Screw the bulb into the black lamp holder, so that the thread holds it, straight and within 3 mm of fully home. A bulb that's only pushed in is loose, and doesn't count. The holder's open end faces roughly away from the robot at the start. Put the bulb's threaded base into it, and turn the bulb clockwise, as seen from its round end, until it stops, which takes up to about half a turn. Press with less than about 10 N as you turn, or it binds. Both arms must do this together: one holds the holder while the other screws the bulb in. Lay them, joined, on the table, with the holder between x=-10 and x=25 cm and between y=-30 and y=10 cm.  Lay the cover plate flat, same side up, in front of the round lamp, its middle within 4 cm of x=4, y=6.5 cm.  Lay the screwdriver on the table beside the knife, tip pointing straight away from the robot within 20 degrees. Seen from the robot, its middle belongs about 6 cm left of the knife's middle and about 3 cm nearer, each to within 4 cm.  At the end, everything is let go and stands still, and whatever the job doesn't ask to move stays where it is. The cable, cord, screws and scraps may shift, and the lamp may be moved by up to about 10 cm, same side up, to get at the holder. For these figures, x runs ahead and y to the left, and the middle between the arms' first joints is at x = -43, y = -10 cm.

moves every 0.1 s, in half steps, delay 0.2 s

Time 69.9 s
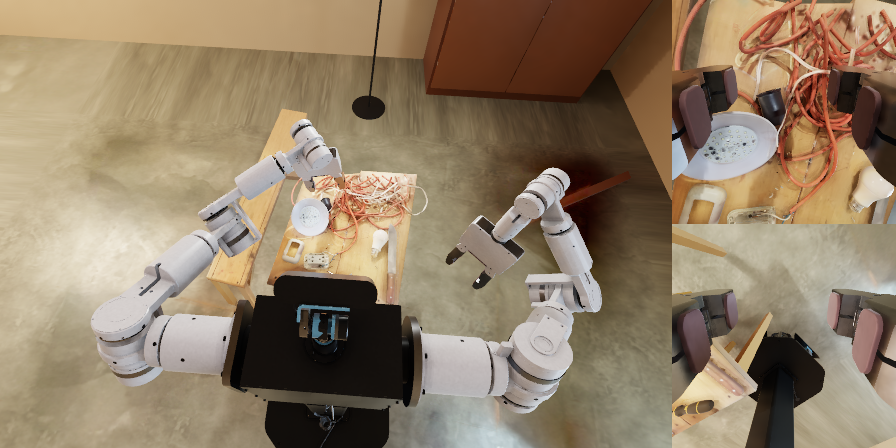C560 R610788371499600504566504425101e662730330 L491790461514595527599486500083e417714381

R492498512502478499500e472522520 L501520502497502500505
R489500512500470500500 L498522504497502500500
R492500512499464498500 L501524504496502501500
R494500508500464497500 L501524502496502501496
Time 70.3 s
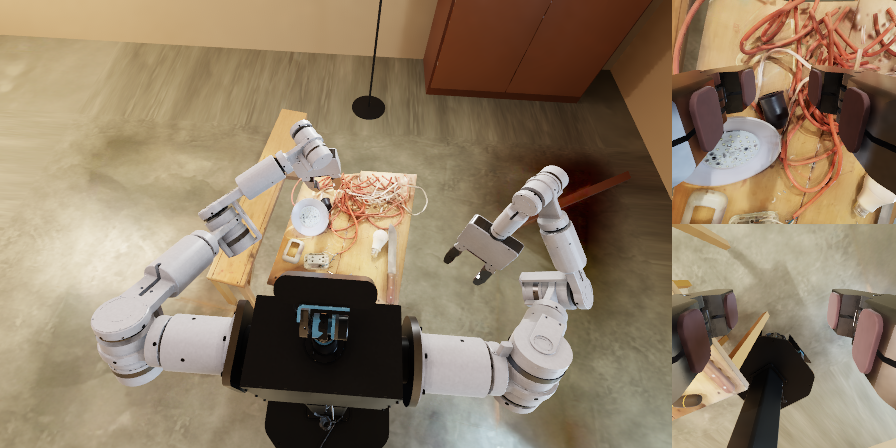C560 R610788373499600504576503436101e660732333 L491793463514595526599486499065e418714380

R493500511502462499500e482514512 L501526502
R495500509500462500500e477520513 L501526504497502500508
R491500508500464500500 L501526502496504501500
R494500508500464497500 L499524498
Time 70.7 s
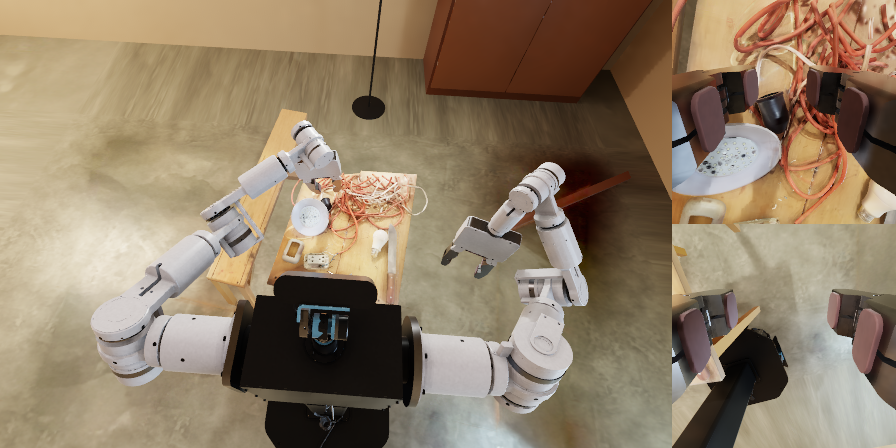C560 R609788376499600504592502460101e658732335 L491799463514596524599486498061e420713380

R496500508500464497500 L499520498497502500500
R495500509500462500500e486510509 L500514490
R496500508500462500500e482514510 L499508483
R492500506502468499500 L499504483
